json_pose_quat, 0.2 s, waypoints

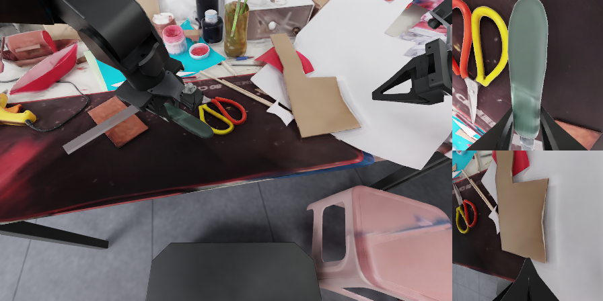R 479 -244 111, 36 47 -80, 15 -88 -45, 0. L 485 137 59, 8 -15 -99, -82 56 -15, 29. Base. Camera 215 29 364, 51 -1 -86, -1 -100 0
{"right": {"position": [0.479, -0.244, 0.111], "rotation": [0.243, -0.949, -0.027, -0.198], "gripper": 0.000}, "left": {"position": [0.485, 0.137, 0.059], "rotation": [0.002, -0.464, 0.882, -0.086], "gripper": 0.029}, "base": [0.000, 0.000, 0.000]}

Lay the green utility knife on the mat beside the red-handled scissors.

{"right": {"position": [0.479, -0.243, 0.116], "rotation": [0.244, -0.947, -0.030, -0.205]}, "left": {"position": [0.482, 0.138, 0.051], "rotation": [-0.003, -0.463, 0.882, -0.084], "gripper": 0.014}}
